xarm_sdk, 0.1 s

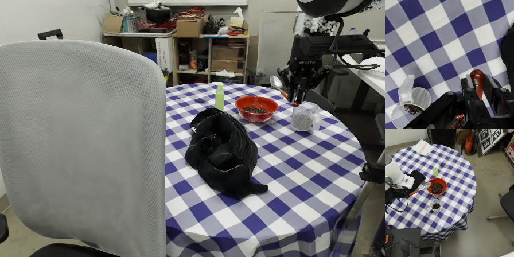R 397 -236 178, 1 0 -100, 87 50 1, 18. Camera 401 402 439, 37 -77 -52, -90 -43 -1
arm.set_servo_cartesian([396.8, -235.6, 177.7, 179.7, 0.3, 119.9])
arm.set_gripper_position(176)

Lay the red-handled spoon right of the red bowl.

arm.set_servo_cartesian([406.6, -276.5, 174.5, 180.0, 0.2, 129.0])
arm.set_gripper_position(1)
